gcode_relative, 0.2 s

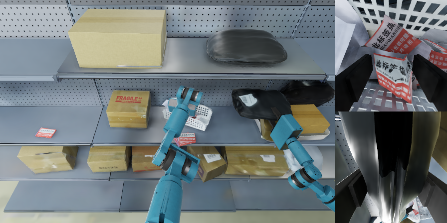R 716 -54 189, 96 27 -1, -1 0 -100, 49. L 799 361 43, 41 -5 -91, -12 -99 0, 53. Base. Camera 18 353 873, 69 8 -72, 12 -99 0

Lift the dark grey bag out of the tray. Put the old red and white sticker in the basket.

T1 G91 G1 X0.0 Y0.0 Z0.0 A0.0 B0.0 C0.0 S6.7
T2 G91 G1 X0.0 Y0.0 Z3.0 A0.0 B0.0 C0.0 S49.5
